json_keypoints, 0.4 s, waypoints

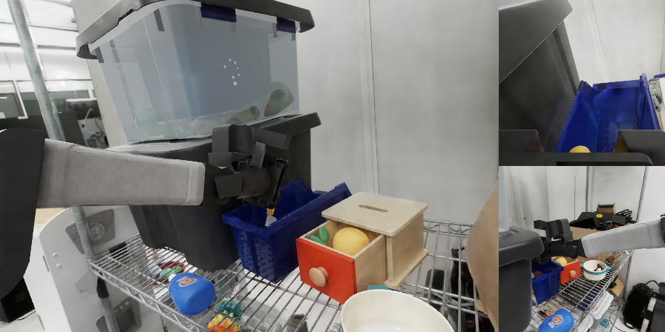R 709 111 141, 94 21 -26, 13 -95 -30, 21. Camera 258 -253 345, 72 66 -21, 65 -75 -15
{"arm": {"points": [595.5, 86.0, 172.2, 705.9, 130.8, 147.2, 711.2, 91.6, 134.8]}}

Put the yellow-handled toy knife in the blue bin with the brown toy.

{"arm": {"points": [601.2, 87.9, 157.3, 715.6, 119.7, 137.4, 718.1, 100.7, 131.7]}}
